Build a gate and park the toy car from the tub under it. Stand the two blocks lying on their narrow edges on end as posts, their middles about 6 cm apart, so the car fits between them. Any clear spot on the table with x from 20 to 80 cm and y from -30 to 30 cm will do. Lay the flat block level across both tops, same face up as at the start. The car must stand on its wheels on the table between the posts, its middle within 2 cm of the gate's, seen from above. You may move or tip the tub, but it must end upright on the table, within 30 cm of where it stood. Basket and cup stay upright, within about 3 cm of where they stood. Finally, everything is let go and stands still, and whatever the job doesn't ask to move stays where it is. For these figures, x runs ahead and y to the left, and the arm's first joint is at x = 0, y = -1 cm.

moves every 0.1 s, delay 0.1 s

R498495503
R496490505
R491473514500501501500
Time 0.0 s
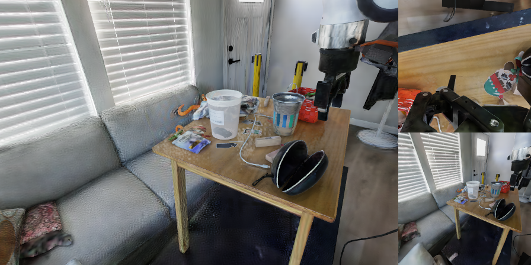C529 R583559373510599501426509434088e657472287

R485457522500502502500
R480438531499503503500
R477426538498503503500
R474420543497503503500
R472418546497503502500
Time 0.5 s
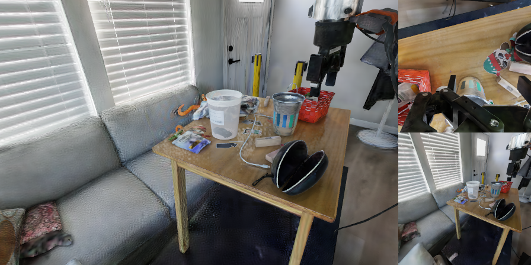C529 R577543380506600504424507436088e655471290

R470418547496503502500
R469418547496503502500
R470424544495502502500
R472429541495502503500
R477445532495501502500
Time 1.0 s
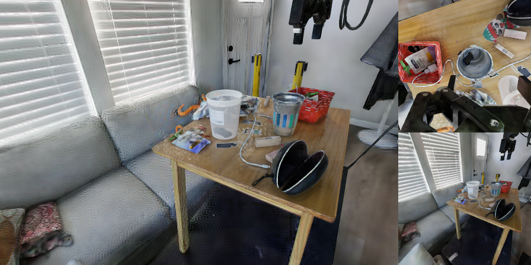C529 R569515395502600504421504439088e645467303

R482459524496501502500
R488475515496500501500
R492485508497500501500
R496490504497499501500
R498492501497499501500
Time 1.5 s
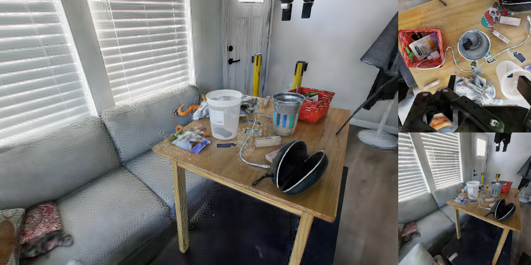C529 R564504402501600502420502440088e637467313

R499493500
R499494500
R499495501
R500497501
hold
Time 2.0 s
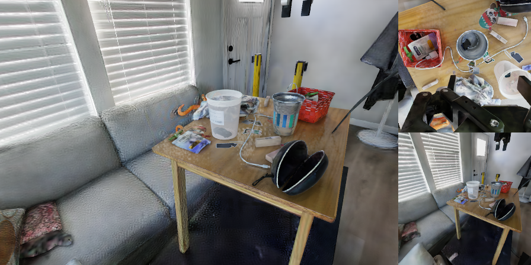C529 R564502402500600500420500439088e636467315

hold
hold
hold
hold
hold
R496505499503503502460
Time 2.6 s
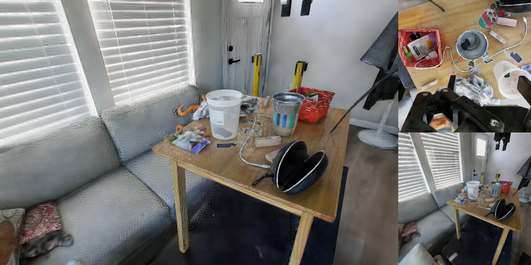C529 R564502402500600499421500439088e636467315

R491509498505506504460
R478524496513514511460
R468539493520522518470
R461554486529529522480
R461564479534533524490
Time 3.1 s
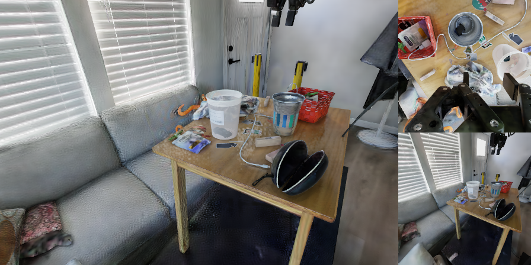C529 R554507405490599512414497449049e638467310

R465569476539534521500
R472568477541532517500
R487552482532523511500
R489546487530520509500
R487538494531520508500
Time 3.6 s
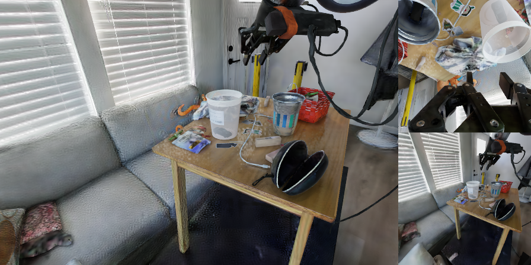C529 R536528399483581556402492481044e641469291

R487530498528518507500
R488526496523513505500
R496515498515508503500
R503504501510504502500
R505498502507501501500
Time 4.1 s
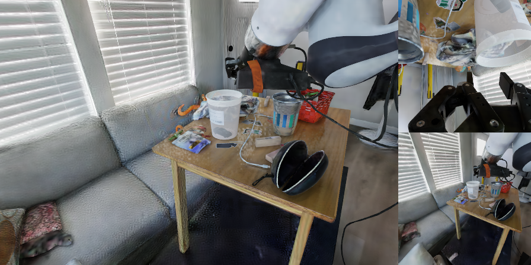C529 R529539397492565576400490498044e630472282

R505497501506500501500
R504498500506499501500
R503499499505499501500
R504501498504499500500
R504501498503499500500
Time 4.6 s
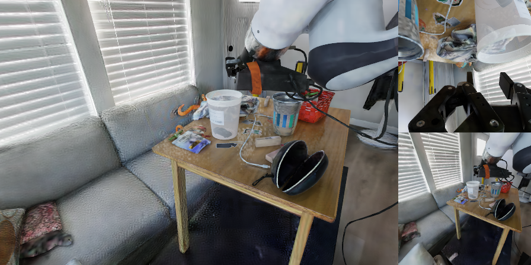C529 R530538398492562578401489499044e629473280

R503501499
hold
hold
hold
hold
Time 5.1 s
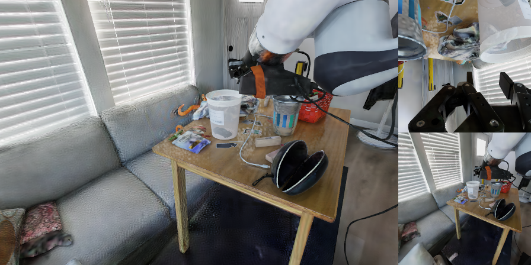C529 R531539398492559580401490498044e629474278

R498500500
R498500500
R498500500
R498500500
R498500500
R498500500
R498500500
R498500500
R498500500
R498500500
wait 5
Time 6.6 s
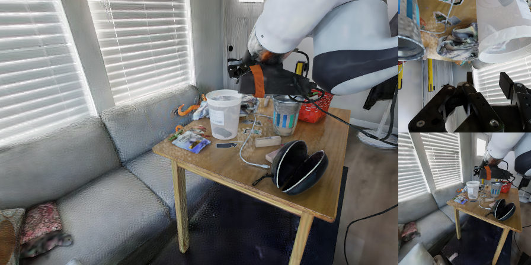C529 R531539398491560580401489498044e629474279

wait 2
R500505503
R499509506
R498520513
R496529520
R495535524
R495538525
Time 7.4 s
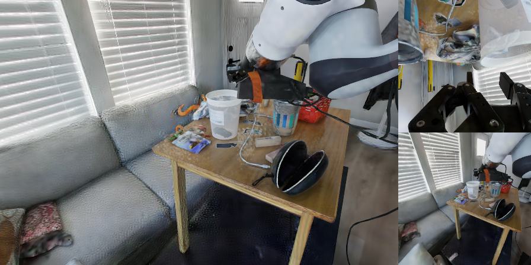C529 R531543401492560580400491497044e626473281

R495528518
R495519512499500502480
R495512508500500502480
R495506505501500502484
R496504503501500501494
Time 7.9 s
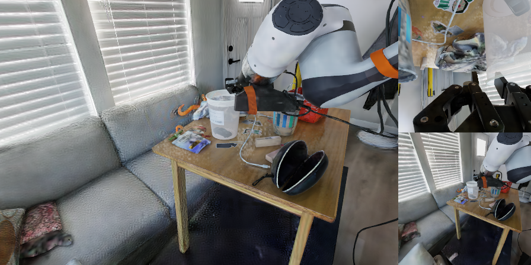C529 R530552407492561579400490498027e620472287

R497502501
R497501501
R498501501501500501476
R498502501501500501476
R499502501501500501479
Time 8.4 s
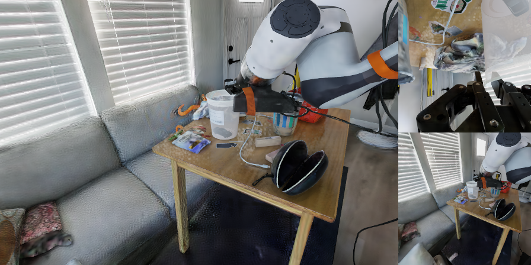C529 R530553407492561579401490498016e619472288

R499501501500500501490
R500501500500500501493
R501501499500500500493
R501501499500500500493
hold
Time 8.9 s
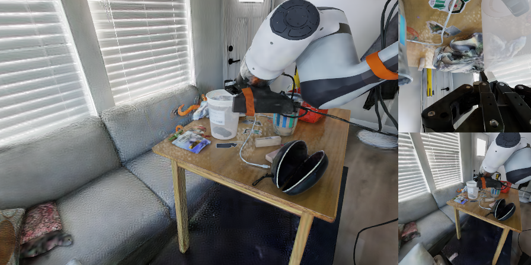C529 R529553408492560579401489498007e619472288

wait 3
R501495499
R501490499
R501480499
R501472499
R501468499
R502469498
R503477498
R504485498
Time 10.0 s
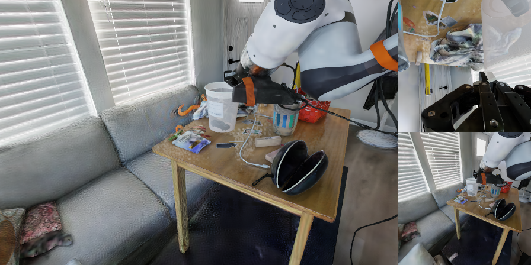C529 R528546408489560580401487497007e621472287

R505490498499501497493
R505493498499502497493
R505493498499502497493
R505493498499502497493
R503493498
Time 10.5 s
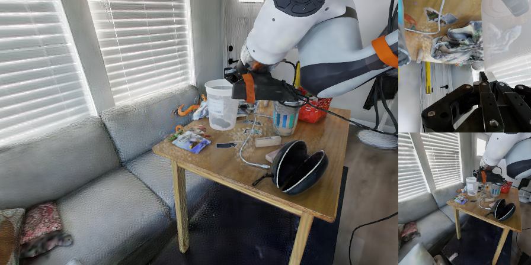C529 R529545408491560580401488498007e622472287

R502494499
R501497500
hold
hold
hold
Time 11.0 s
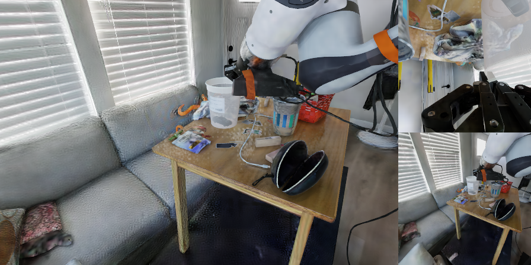C529 R529543407493560579401490498007e623472286

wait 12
R500501497497500501493
R500501494494500501493
R500500486484502501493
R500500478475503500493
R497501469465503501493
R493504464459503501493
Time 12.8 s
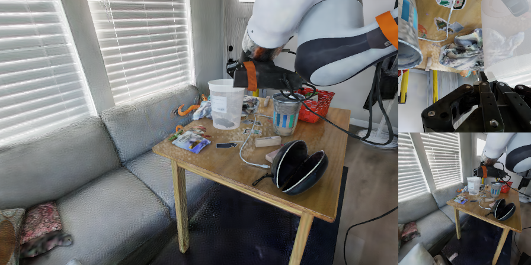C529 R531543404495571570401488504007e626471289

R492509461454503502493
R491512460451503502493
R490518458449503502493
R490521458447502503493
R489531459447502503493
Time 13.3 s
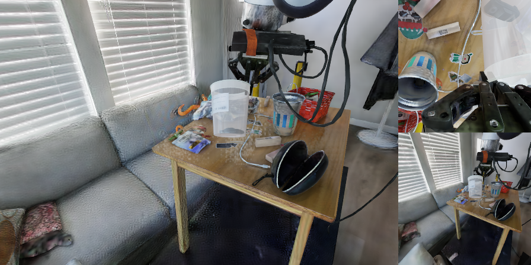C529 R532546389494598520402491518007e630468302

R490539460448501504493
R491546470453501504493
R492549477457501503493
R493542491461500503493
R494534500463500503493
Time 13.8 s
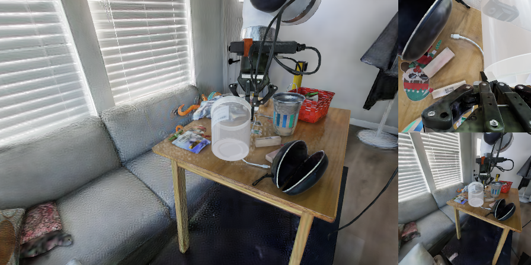C529 R531562376488592462403497524007e625470324

R495522508466500503493
R495514512468500503493
R495507512472500502493
R495503510476500502493
R495501508480500501493
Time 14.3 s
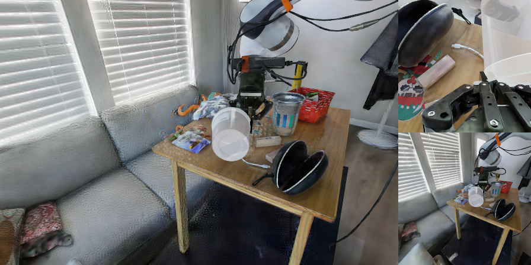C529 R531570378483570430403501524007e621478346

R496500507482499501493
R497499506484499500493
R497499505485499500493
R498500504488500499493
R499500504490500499493
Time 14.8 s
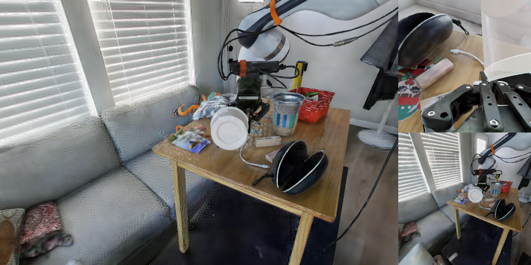C529 R530571380481554418403502524007e619486358

R499500502494500498494
R500500501496500497493
R500499499497499497493
R500499498498499497493
R500500499498500497494
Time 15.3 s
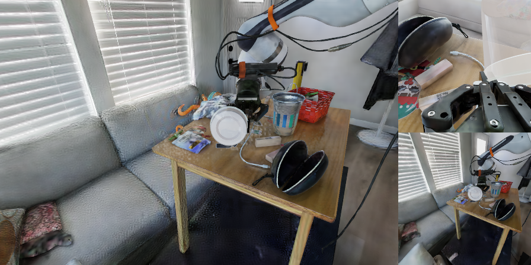C529 R530570381481549415403502523007e619489362

R499502499499500497493
R499502499
hold
hold
hold
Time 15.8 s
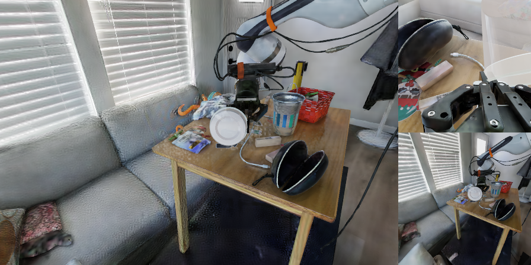C529 R530571381482548414403504523007e618490363

hold
R502500501
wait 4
R501496496503500500494
R501492493505500499494
R501478486511500499494
R501466479516501498494
R507448476522503496494
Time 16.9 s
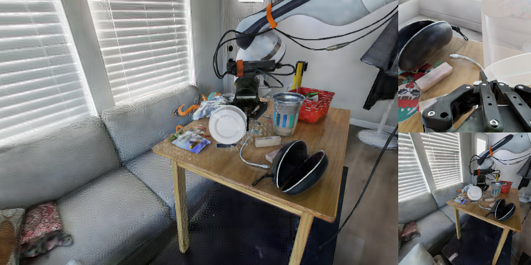C529 R529568381482550415403504522007e618488359

R513437475526506495494
R527432479532512493494
R539432483537516492494
R553444485544521489494
R564456488549524487494
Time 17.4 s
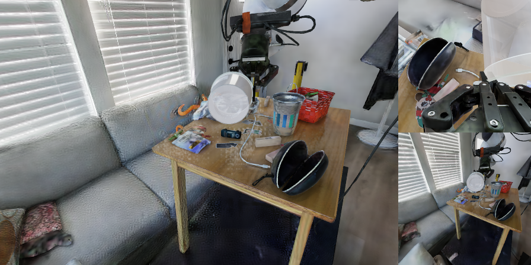C529 R532542375482574435405503530007e624473333

R571472489551525484494
R574484489552525482494
R574496492551524480494
R571503494550523478494
R567509498546521477494
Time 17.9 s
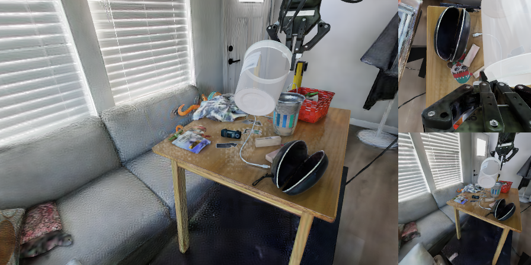C529 R553526369491599490417498555007e636471287

R564511501543519477494
R563514505541517475494
R563515507540517473494
R562520507538515472494
R560523507536514471494
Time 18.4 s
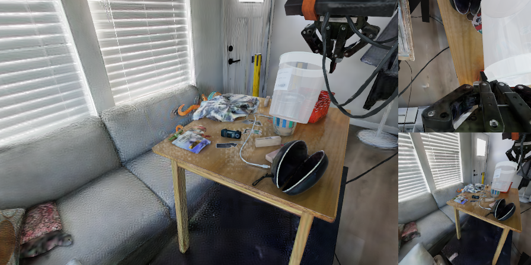C529 R572527364525590535429493570007e639486258

R554529508530512474494
R548534510526510477494
R537537513519507483494
R528539514514504487494
R519536515509502491494
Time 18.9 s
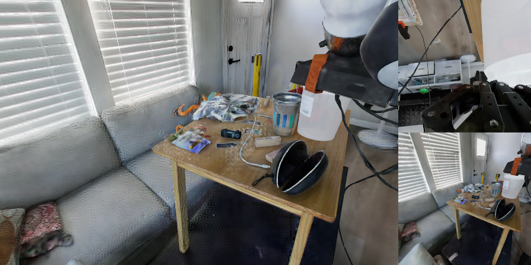C529 R586539362553567552437490577007e636501243

R513533515506500494494
R509526514504500497494
R507521513503499498494
R505515511
R504511510
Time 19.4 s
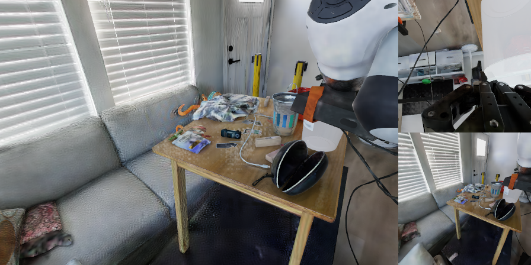C529 R590548363558560555438490577007e636505241

R503509509
R503508508
R503508508
R503508508
R504506507
